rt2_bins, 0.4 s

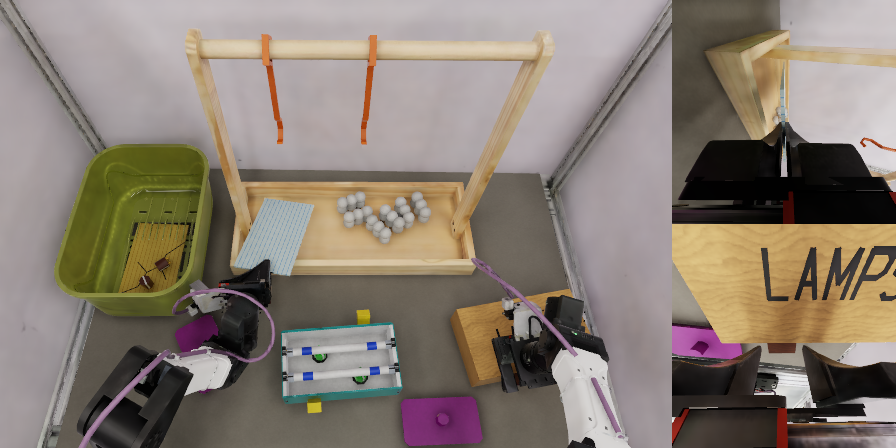R 218 -380 69, 16 3 -99, 18 -98 0, 67. L 447 150 108, 96 9 -27, 27 0 96, 4. Camera 4 -2 1050, 50 0 -86, 1 -100 1

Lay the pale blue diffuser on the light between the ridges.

0 124 128 141 129 131 128 57 128 128 128 128 128 128 253
